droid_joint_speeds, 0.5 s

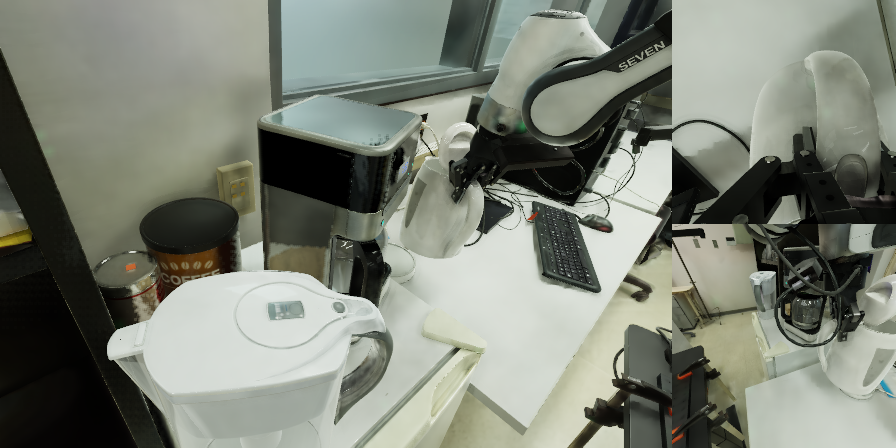R joints -13 11 -3 -125 -9 147 28, 578 -174 312, 16 -12 -98, 58 81 -1, 33. Camera 430 525 650, 46 -70 -55, -80 -59 7

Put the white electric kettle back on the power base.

[0.03, 0.40, 0.01, 0.42, 0.02, -0.03, 0.03, 1.00]
